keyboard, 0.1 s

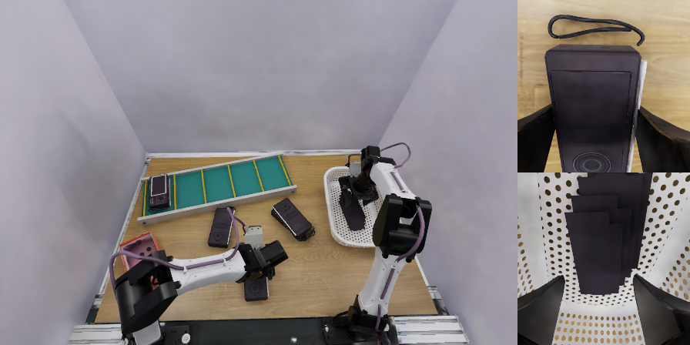R 372 816 494, -2 98 21, 99 -1 12, 72. L -19 854 255, -2 89 46, 100 -3 9, 76. Camera 887, 0 78 62, 100 1 0

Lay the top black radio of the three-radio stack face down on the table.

R> x1 L> x15
